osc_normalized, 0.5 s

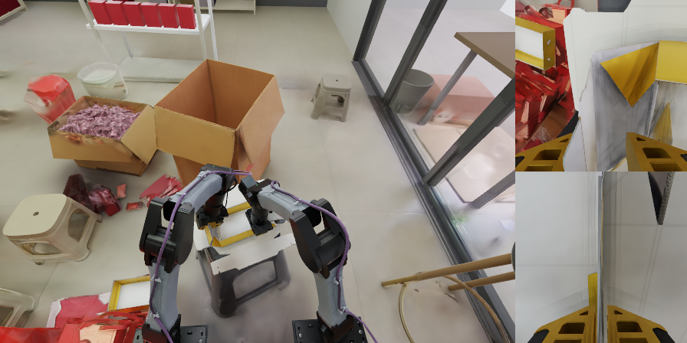R 327 -35 527, -2 4 -100, -94 -34 1, 3. L 336 145 558, -17 29 -94, 30 -89 -33, 27. Camera -65 -1 1345, 63 -4 -77, -5 -100 2

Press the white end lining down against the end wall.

[-0.002, 0.006, 0.001, 0.000, 0.000, 0.000, 1.00, 0.087, -0.133, 0.037, -0.620, -0.240, -0.089, -0.24]
